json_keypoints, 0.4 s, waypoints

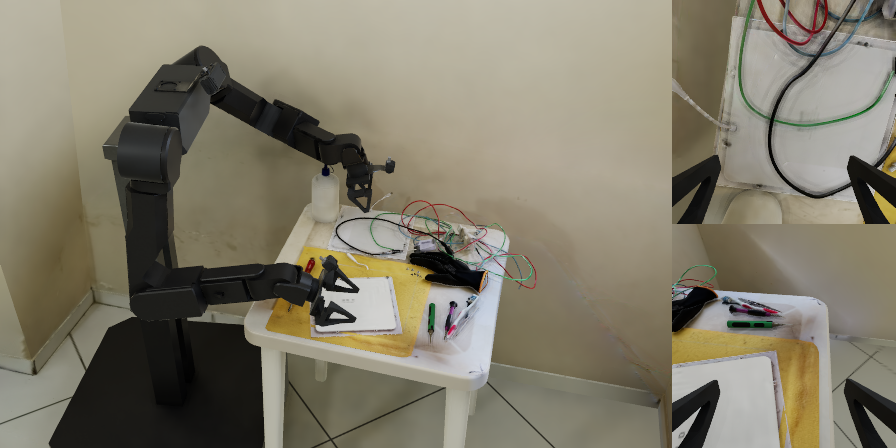R 443 -221 99, 94 2 -35, 2 -100 -2, 99. L 440 244 92, 28 1 -96, 4 -100 0, 99. Camera 550 -1547 1232, -9 82 -56, 99 11 0
{"right": {"points": [330.6, -224.1, 140.8, 441.9, -161.9, 100.1, 444.0, -280.7, 97.6]}, "left": {"points": [407.1, 242.2, 206.9, 442.5, 183.9, 91.5, 438.1, 303.2, 91.7]}}

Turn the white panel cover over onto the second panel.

{"right": {"points": [335.1, -218.6, 146.6, 440.0, -154.7, 99.2, 444.3, -262.2, 87.2]}, "left": {"points": [424.4, 236.0, 228.1, 472.9, 175.3, 118.9, 467.8, 294.6, 115.6]}}
